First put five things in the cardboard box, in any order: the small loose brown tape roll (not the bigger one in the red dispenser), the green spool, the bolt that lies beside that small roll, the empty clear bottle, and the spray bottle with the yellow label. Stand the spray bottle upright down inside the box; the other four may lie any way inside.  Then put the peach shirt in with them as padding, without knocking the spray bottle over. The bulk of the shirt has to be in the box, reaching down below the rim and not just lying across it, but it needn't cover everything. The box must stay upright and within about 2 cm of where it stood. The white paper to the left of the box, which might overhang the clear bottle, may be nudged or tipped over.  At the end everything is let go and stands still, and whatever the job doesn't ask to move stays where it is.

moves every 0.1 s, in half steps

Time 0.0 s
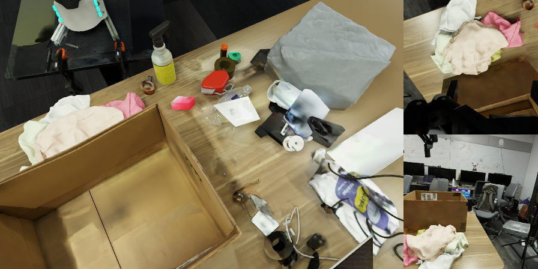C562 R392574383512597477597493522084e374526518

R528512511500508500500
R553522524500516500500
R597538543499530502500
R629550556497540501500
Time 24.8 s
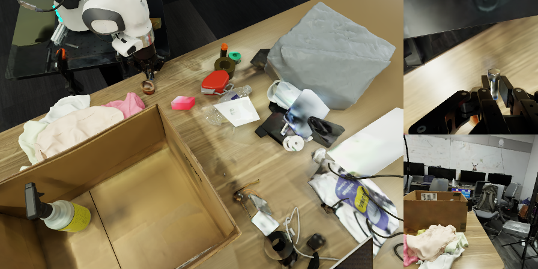C562 R456688411501600501600499502015e412524428

R485318482499492502490e385384698
R475300473498488506490e419396766
R473292453497484508490e443418778
R480282434498480506490e452442764
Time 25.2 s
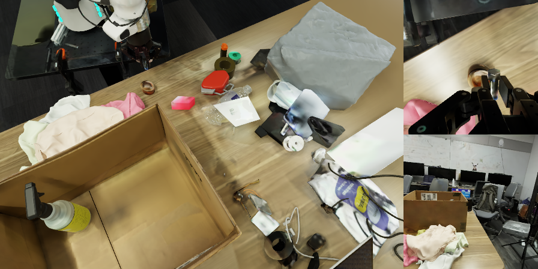C562 R455671407499600502600501504015e400513443

R486282404499478504490e462464715
R496290379498478499490e471482649
R504322356499482497490
R509364347501486496490
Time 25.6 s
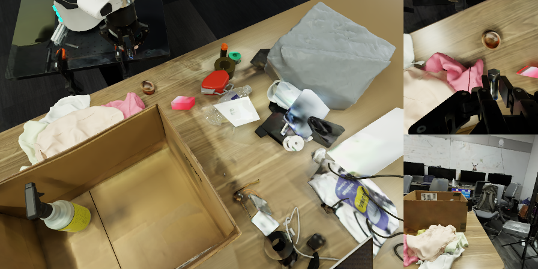C562 R450638390494600500599506515015e395508470

R513402336506488496490
R512426320507488498490
R514446306507488498490
R519460300509490497490
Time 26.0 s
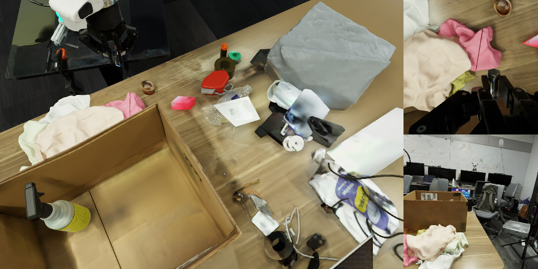C562 R447624368493600499597507521015e395509460

R519472293509492497490
R518480289509492497490
R517490284508492496490
R518498282507492498490
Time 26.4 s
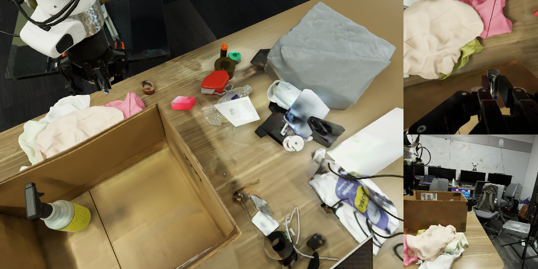C562 R446618341492600501596507526015e393514438

R517510280507492498490
R515522279506490500490
R514544281506490500490
R517566284506488502490
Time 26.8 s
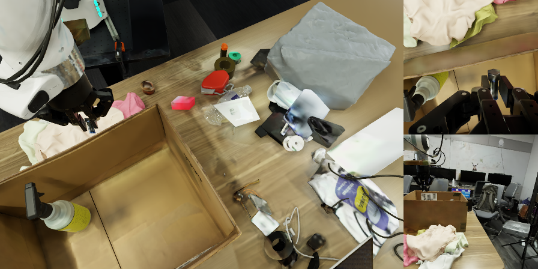C562 R444617314491600503594507533015e394527416

R520606302506486502490
R520636315505486504490
R520664351501488503490
R520676376495490503490
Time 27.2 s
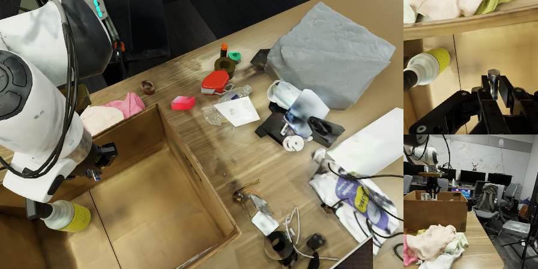C562 R444633297489599509591506541015e399548398

R517678411493494502490
R515692444493498502490
R518698458492498504490
R518700466491498503490
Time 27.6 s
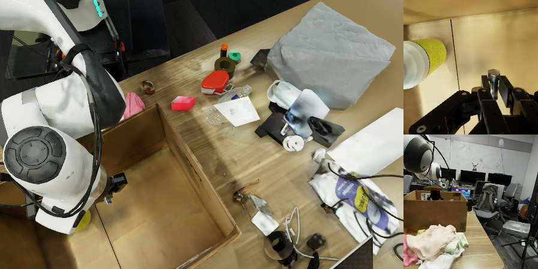C562 R444660290490599510590505542015e402567391

R516674470491498503490
R516650472491498503490
R516620472490498505490
R516602472488498504490
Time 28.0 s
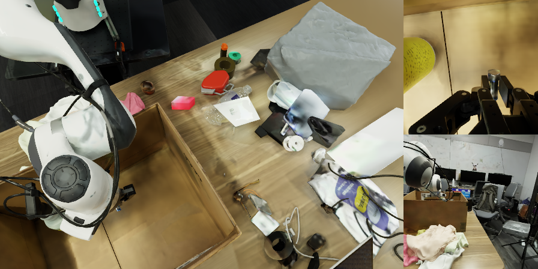C562 R444678290490599510590504542015e404578389

R515592473488498504490
R515590475490498505490
R512574477490498505490
R513558479490498505490
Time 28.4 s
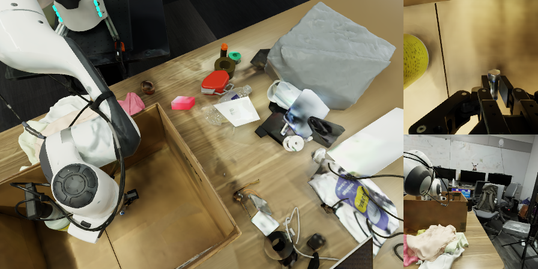C562 R444686288491599510591504542015e406586389

R513544481490498505490
R512536483490498505490
R512532483490498505490
R511534485492498506490
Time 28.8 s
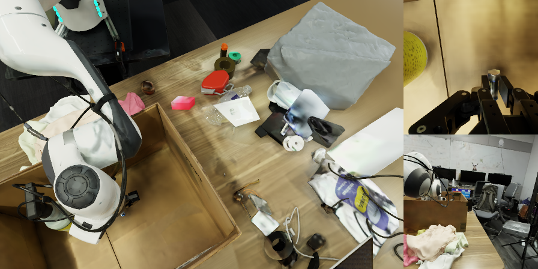C562 R444688288490599509591505542015e406588389

R510532489492498506490
R508526490494498504490e515526505
R503514492
R497502495
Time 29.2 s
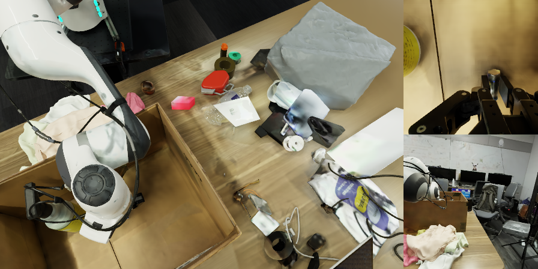C562 R446692286487599505589509544015e409592390

R499496497
R498494499
R499496504
R500500506e492488497
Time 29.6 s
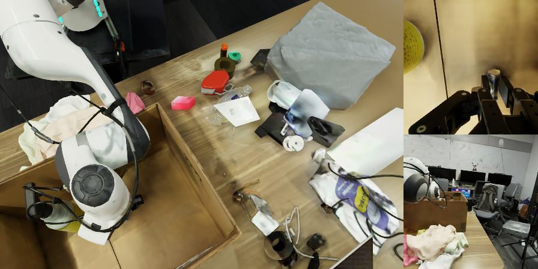C562 R446691285487599504590510543015e409593390

R501502509
R501502509e492488497
R499500508e492488497
R499500508e494486498
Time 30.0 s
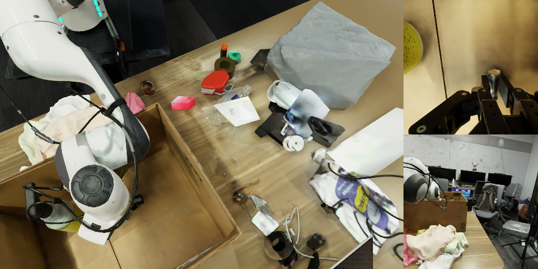C562 R446692285488599504590509543015e409593390

R499498508
R500498506
R498498506
R498498506
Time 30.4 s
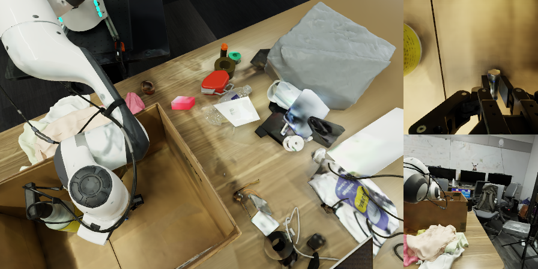C562 R446692286488599505590508542015e409593390

R499498504
R499498504
R499496502e494486498
R499496502
R499496502500500500540e494486498
R499494502500500500540
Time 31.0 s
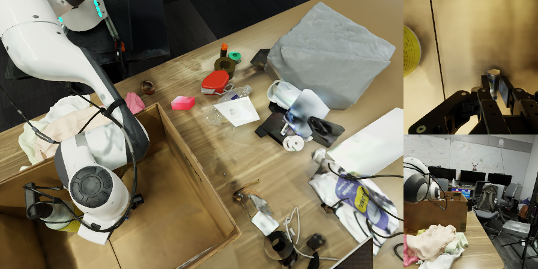C562 R446692286488599506590508543020e409593390

R500494500500500500540
R500494500498500499540
R498496499498500499540
R498498499497500501534
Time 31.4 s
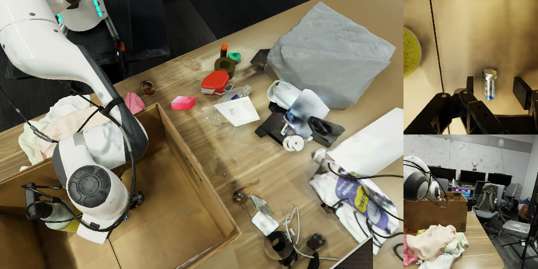C562 R446691287489599507590507543053e408591389

R499470496497500501526
R501444492496500501517
R503394492496500501509
R499356496
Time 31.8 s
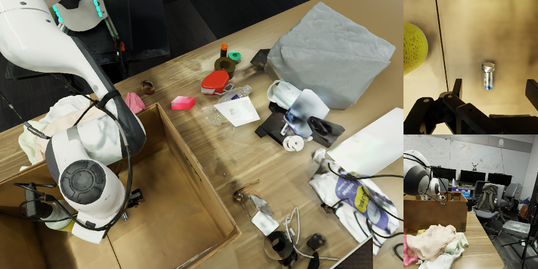C562 R446682286490599505590507543075e407584389

R497328501
R492316510
R493314515
R495320515
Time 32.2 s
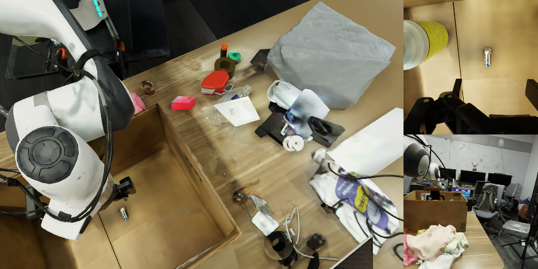C562 R446653285489599503590509544075e406568391

R497328528504512501500
R502334539503520497500
R507364574502528494500
R506414571502522494500
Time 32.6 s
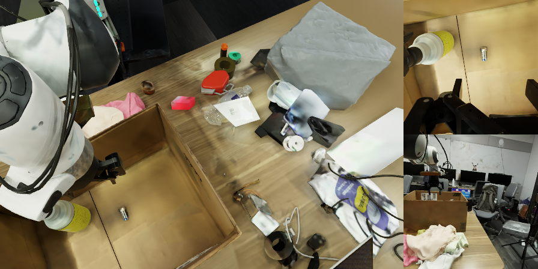C562 R447628289489599503593509537075e404554397

R502430606501526496500
R504454639499526496500
R506466666497528495500
R502488695497526495500
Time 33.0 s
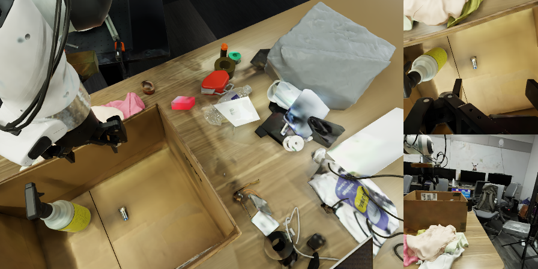C562 R450616303494600501596506526075e398535408

R495520722503524499500
R488564743508520503500
R482598755511520504500
R480612750511520504500
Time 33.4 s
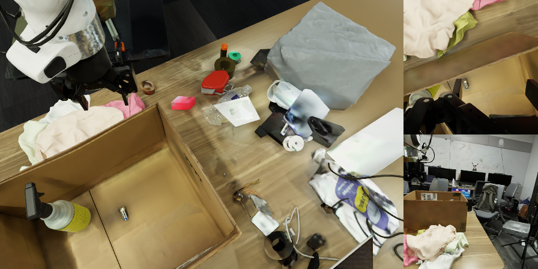C562 R453616332494600502598505517075e395518430

R481602734506520500500
R488578705499522497500
R500550677492524493500
R508544659488524492500
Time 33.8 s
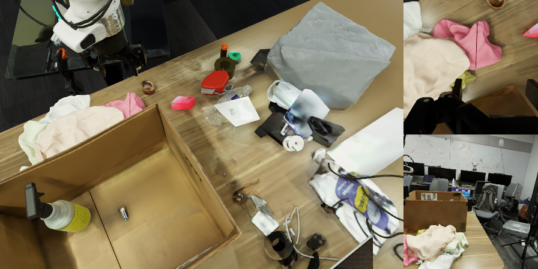C562 R450632366493599508599507508075e395511448

R516548649486524491500
R522566636486526491500
R526580623486526491500
R530602599489528490500
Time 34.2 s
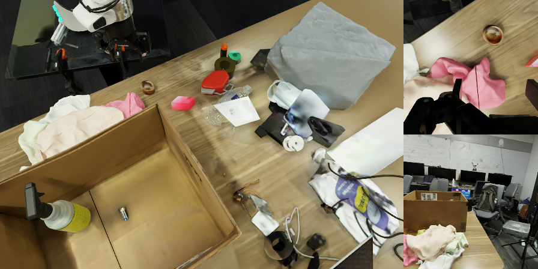C562 R448646390493600504600507496075e396509461

R534618581489528488500
R540632549492528487500
R546646526494524487500
R556634504501518485500
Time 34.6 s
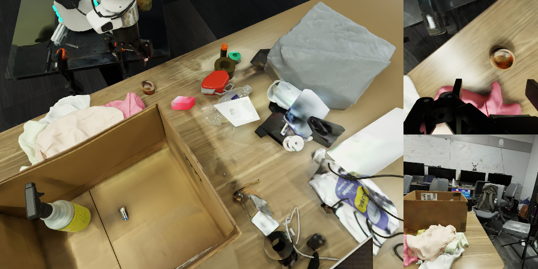C562 R446665402493600497599506485075e397510452

R559622488505516485500e536570310
R556588477507512485500
R557552468503508491500
R556522460498504493500
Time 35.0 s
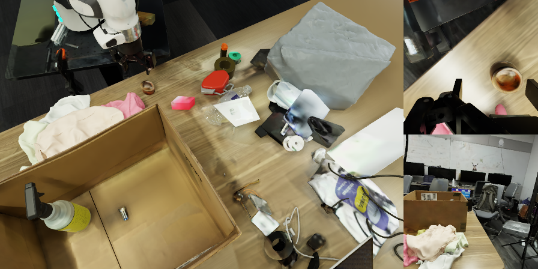C562 R446678405497600502598503480075e399516435

R553506456496502494500
R550500458496502494500
R545500460496502494500
R537502464496502494500
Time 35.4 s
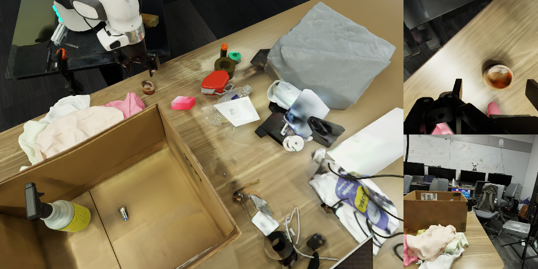C562 R450678402498600501598502480075e401517433

R528502472
R516502482
R509502491
hold
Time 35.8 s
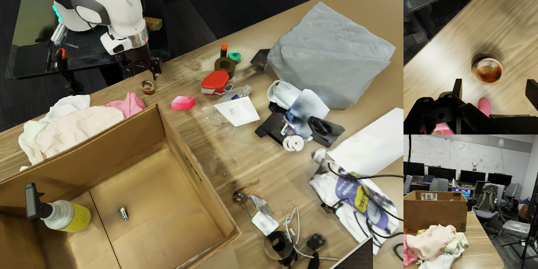C562 R453679399500600500598500479075e402518431

hold
R497496501
R497496503
R497496503
R497496503
R497496503
R495496503
R496496501
R496496501
R496496501
R496496501
R497496501
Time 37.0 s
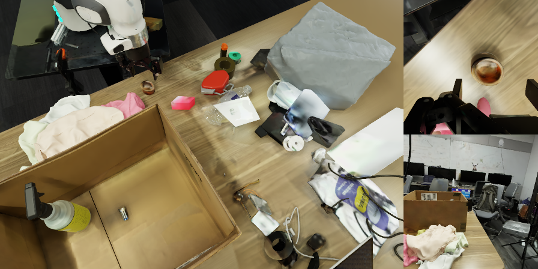C562 R453679400500600500598500479075e402519430

R498496499
hold
hold
hold
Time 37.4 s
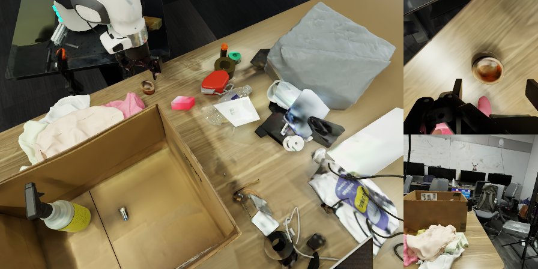C562 R453678400500600499598500479075e402518431

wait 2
R499526502
R501550503
R501570503
R507586504
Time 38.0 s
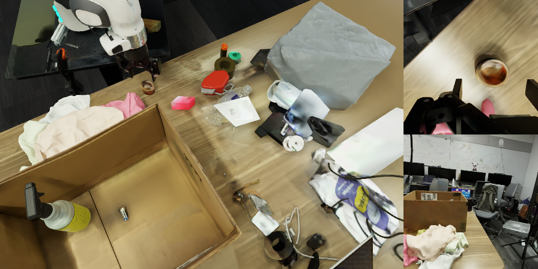C562 R452682400500600498598500479075e404520429

R511588499
R513586494
R511566491
R512548489
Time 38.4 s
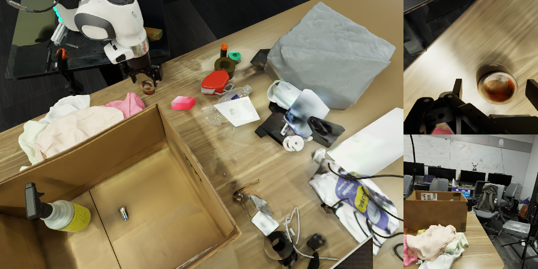C562 R452691401500600500598500479075e411526423

R510532489
R508522490
R507518492
R504516493
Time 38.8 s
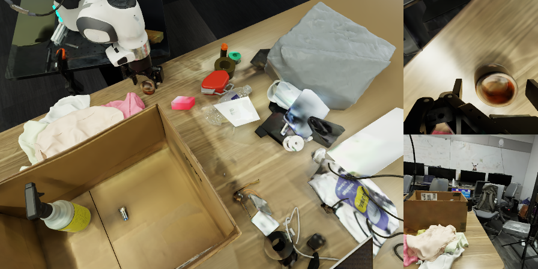C562 R452692400500600500598500479075e412528421

R506516494
R503512497
R503508499
hold
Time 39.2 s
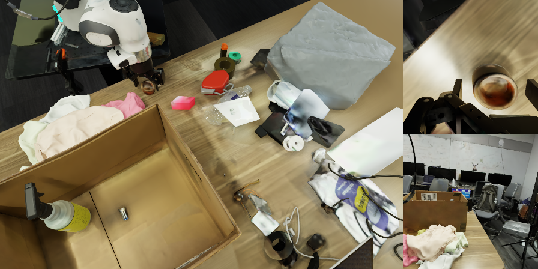C562 R453694400500600500598500479075e414529420

hold
hold
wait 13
R497500503
hold
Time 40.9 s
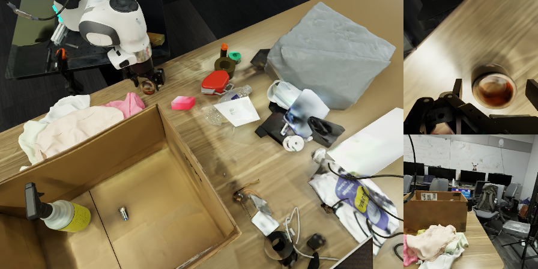C562 R453694400500600500598500479075e414529420

hold
hold
hold
hold
R501500498500500500460
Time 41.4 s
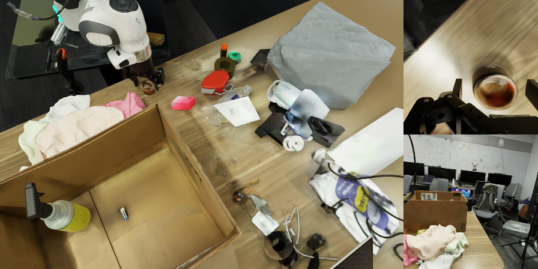C562 R453694400500600500598500479074e414529420

R501500498500500500460
R500500500500500500460
R500500500502500501460
R500500500502500501460
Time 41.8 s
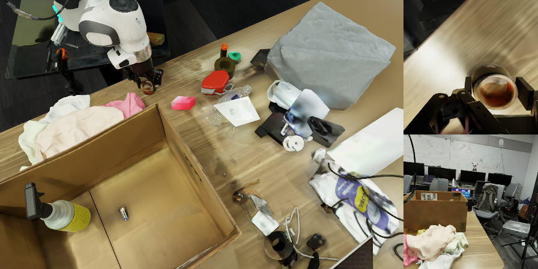C562 R453694400500600500598500479053e414529420

R500500500502500501460
R498500499502500501460
R498500499502500501460
hold
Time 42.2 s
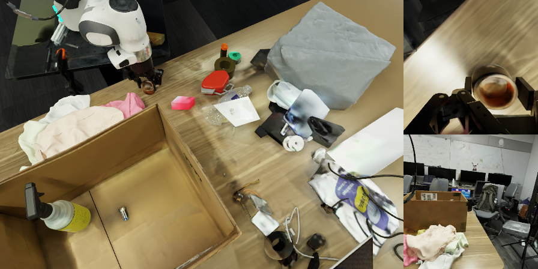C562 R453694400500600500598500479053e413529420

R496502499
hold
hold
R500470500
